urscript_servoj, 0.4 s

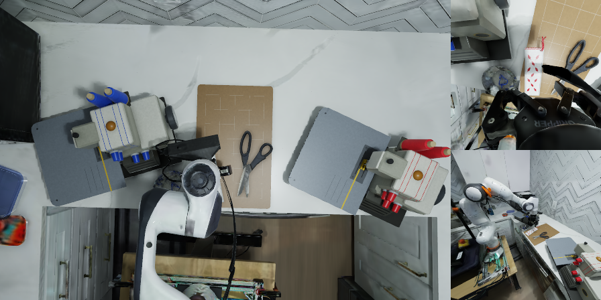R joints -23 -10 21 -131 5 124 159, 492 -9 100, 1 1 -100, 26 -97 0, 88. Camera 536 -60 1147, 3 0 -100, 7 -100 0
servoj([-0.3980, -0.1745, 0.3673, -2.2944, 0.0897, 2.1629, 2.7810])
rq_move(0)

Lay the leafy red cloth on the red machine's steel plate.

servoj([-0.4007, -0.0548, 0.3836, -2.3783, 0.0418, 2.3552, 2.8164])
